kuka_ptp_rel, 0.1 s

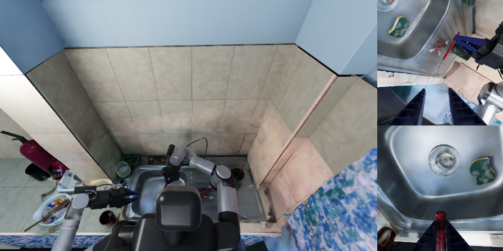R joints -92 -26 56 -76 -95 86 -3, 356 92 138, -9 31 -94, -33 -91 -27, 13. L joints 30 61 45 -123 130 78 39, 240 254 213, 32 -78 -54, 57 -29 77, 32. Camera -111 -69 1156, 70 1 -71, 0 -100 -2

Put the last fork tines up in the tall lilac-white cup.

R: PTP_REL {A1 0.16, A2 -0.14, A3 -0.06, A4 -0.11, A5 -0.04, A6 -0.02, A7 -0.46}
R: GRIP(0.0)
L: PTP_REL {A1 -3.51, A2 -2.77, A3 -5.32, A4 -0.51, A5 -2.78, A6 -1.94, A7 6.59}
L: GRIP(32.4)
